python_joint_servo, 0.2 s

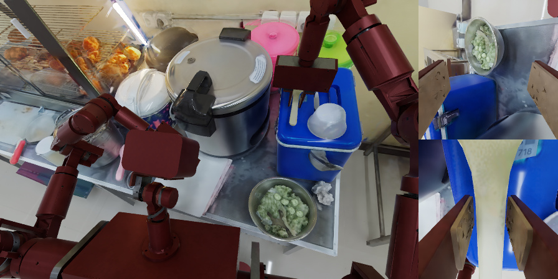R joints 68 84 -7 -31 109 113 35, 687 -276 321, -3 0 -100, -15 -99 0, 23. L joints -38 79 -31 -96 -112 73 103, 483 22 271, -28 -74 -62, 6 63 -78, 55. Base. Head -10 66. Camera 228 -160 841, 50 20 -84, 15 -98 -15
right.servo_j([1.182, 1.462, -0.119, -0.539, 1.898, 1.972, 0.616])
right.gripper.move(0.023)
left.servo_j([-0.668, 1.385, -0.548, -1.682, -1.956, 1.272, 1.789])
left.gripper.move(0.055)
base.move(0.000, 0.000, 0.000)
head.move(-0.174, 1.151)

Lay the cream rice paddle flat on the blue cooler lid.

right.servo_j([1.167, 1.439, -0.124, -0.591, 1.903, 1.944, 0.642])
right.gripper.move(0.016)
